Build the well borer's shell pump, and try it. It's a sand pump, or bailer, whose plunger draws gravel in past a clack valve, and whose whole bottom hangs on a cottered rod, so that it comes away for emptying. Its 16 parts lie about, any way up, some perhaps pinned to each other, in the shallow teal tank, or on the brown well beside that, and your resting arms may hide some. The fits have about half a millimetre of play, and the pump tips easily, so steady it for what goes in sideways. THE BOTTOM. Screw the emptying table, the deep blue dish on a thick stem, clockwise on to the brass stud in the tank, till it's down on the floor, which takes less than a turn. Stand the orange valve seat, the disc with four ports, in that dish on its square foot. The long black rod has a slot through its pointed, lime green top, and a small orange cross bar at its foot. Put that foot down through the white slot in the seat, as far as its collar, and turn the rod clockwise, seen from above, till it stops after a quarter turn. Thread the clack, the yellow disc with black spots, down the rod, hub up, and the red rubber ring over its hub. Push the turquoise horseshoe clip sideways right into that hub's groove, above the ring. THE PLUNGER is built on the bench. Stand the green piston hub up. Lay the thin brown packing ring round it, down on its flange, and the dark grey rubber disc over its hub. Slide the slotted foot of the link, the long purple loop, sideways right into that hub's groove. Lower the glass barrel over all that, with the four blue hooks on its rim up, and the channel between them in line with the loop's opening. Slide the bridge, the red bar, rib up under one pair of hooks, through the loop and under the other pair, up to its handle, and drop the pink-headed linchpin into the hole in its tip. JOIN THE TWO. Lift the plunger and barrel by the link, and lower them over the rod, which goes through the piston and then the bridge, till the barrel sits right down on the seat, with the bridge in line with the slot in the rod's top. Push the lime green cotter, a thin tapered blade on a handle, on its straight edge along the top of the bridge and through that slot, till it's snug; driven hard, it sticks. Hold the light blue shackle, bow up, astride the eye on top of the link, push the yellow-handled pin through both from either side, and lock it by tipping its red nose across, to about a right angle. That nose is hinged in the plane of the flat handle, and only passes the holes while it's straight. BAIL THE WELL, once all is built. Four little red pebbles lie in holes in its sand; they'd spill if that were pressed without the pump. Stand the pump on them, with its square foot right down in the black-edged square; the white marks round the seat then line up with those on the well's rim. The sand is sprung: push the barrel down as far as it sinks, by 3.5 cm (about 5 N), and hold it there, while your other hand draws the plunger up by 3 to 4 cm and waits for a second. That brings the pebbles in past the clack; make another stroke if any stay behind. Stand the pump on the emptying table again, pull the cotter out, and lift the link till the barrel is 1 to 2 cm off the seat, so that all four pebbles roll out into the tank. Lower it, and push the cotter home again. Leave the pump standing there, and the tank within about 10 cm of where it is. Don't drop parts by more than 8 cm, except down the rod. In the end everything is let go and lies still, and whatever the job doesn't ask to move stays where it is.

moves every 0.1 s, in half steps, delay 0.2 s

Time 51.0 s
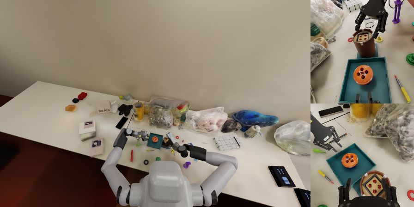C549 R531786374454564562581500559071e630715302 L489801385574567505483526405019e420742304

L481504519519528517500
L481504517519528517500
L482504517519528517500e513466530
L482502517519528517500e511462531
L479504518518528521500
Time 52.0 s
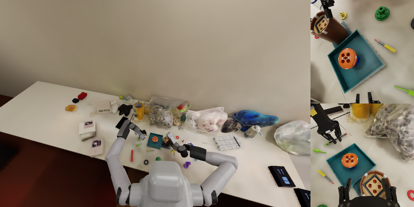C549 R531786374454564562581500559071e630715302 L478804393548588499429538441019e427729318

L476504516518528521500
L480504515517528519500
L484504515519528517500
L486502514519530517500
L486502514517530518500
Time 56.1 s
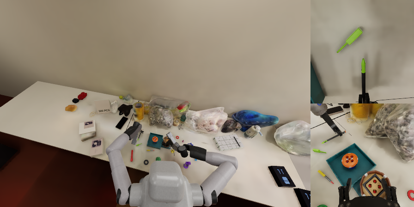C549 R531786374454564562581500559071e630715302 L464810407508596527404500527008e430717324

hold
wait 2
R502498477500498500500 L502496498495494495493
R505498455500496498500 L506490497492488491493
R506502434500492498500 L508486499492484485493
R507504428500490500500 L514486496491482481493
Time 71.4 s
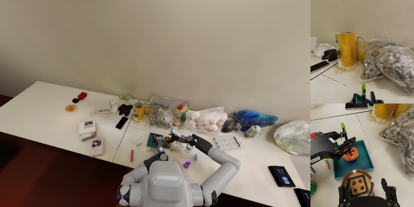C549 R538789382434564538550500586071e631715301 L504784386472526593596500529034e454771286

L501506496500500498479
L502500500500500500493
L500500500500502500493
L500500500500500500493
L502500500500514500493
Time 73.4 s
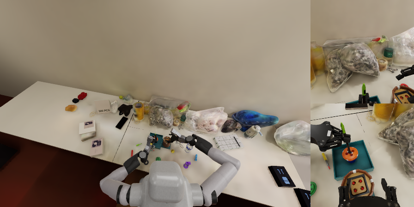C549 R538789382434564538550500586071e631715301 L506784386547525585588499452008e416756278

L498502498500530502493
L498500498500530502493
L498502500500532502493
L498502500500532500493
L498502500500530500493
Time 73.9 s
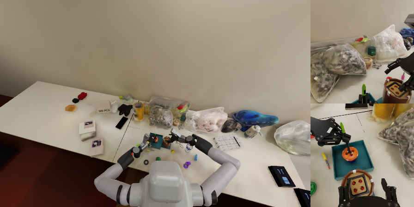C549 R538789382434564538550500586071e631715301 L507784385569525567570499428008e410749281

L500502500502530502493
L500502500502532502493
L498502500500532502493
L498502500500530502493
L500502502500530502493
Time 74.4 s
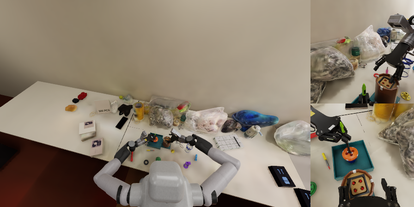C549 R538789382434564538550500586071e631715301 L507784384586525545546500411008e411746288

L500502502500532502493
L500502500500532502493
L500502500500530502493
L500502500500530502493
L500502502500518500493
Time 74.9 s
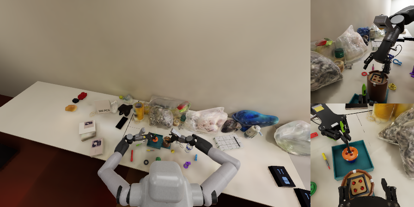C549 R538789382434564538550500586071e631715301 L507784384595525519519500402008e416745297

L501502504
hold
hold
hold
L502504500501500504493
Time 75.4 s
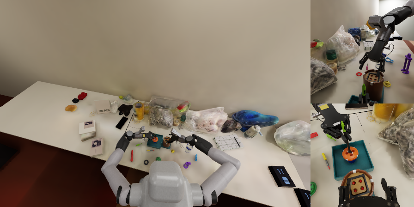C549 R538789382434564538550500586071e631715301 L508784384596525511512500401008e419745302

L504504499499500506493
L502504500499500504514
L500504498498500502513
L500502498498500500511
hold
hold
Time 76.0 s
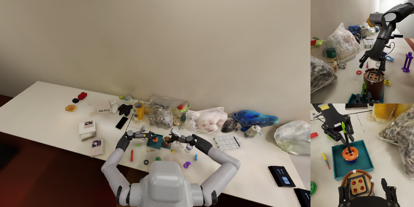C549 R538789382434564538550500586071e631715301 L508785384595528511512499401020e419744302

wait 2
L486494498
L473488496
L467488499
L471492499
L477494498
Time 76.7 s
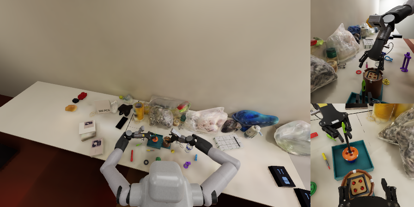C549 R538789382434564538550500586071e631715301 L504783383596527511512499401020e417743301

L482494499
L486494498
L486494498
L486494498e488486500
L486494498e488484500
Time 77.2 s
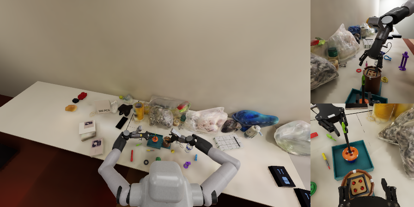C549 R538789382434564538550500586071e631715301 L499782383596527511512499401020e415742300

L490498500
hold
hold
hold
hold
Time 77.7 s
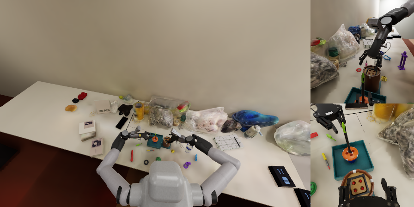C549 R538789382434564538550500586071e632714299 L497781382596527511512499401020e413740300

R512494486502502498482
R522490472503506493482
R535496456502510489489
R542502445502512489500
R537506452501510492500
R531522454497508494500
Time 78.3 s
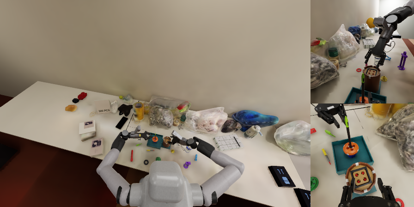C549 R544788374441567544556495583053e635713293 L497781382596527511512499401020e413740300

R533538454495506495500
R530540457495506495500
R526542459493506495500
R522544458491502497500
R522544462491502497500
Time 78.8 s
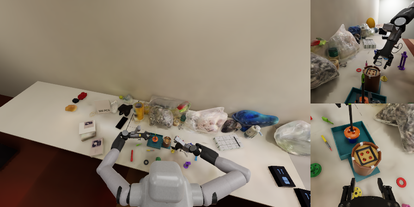C549 R551796364447571545560495580053e639712285 L497781382596527511512499401020e413740300

R515526477
R509522482
R509522482498502498500
R511524478493502497500
R507518483
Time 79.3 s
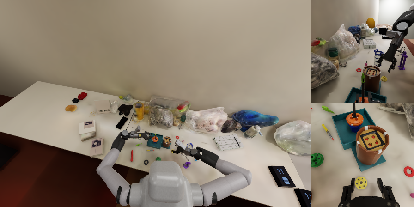C549 R554803358448574543561497579053e640713283 L497781382596527511512499401020e413740300

R506514487e502508489
R506514487496500501500
R506512489
R509512492498502498500
R507512491
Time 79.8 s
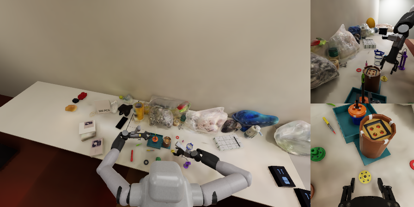C549 R556807355449576541561499579053e640714282 L497781382596527511512499401020e413740300

R505508491
R503504495
hold
hold
hold
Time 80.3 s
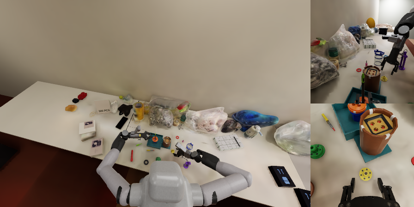C549 R556808354449576541562499579053e640715282 L497781382596527511512499401020e413740300

R494512503
R487522508
R478534514
R473540519
R476534514
R483522509
R492510503498500500479
